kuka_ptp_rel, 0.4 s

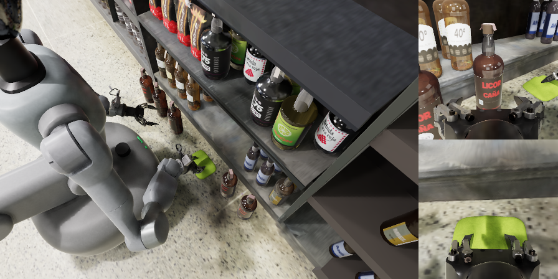R joints -56 55 -26 84 63 -5 32, 402 -157 37, 63 12 -77, 3 -99 -13, 58. L joints 70 -38 25 -90 -34 -23 -12, 347 161 147, 77 -48 -43, -53 -85 0, 96. Camera 86 -652 1302, 30 40 -87, 80 -60 0

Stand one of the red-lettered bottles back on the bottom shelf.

R: PTP_REL {A1 -4.11, A2 -8.49, A3 0.06, A4 11.77, A5 -5.69, A6 -3.04, A7 1.62}
R: GRIP(96.6)
L: GRIP(96.4)
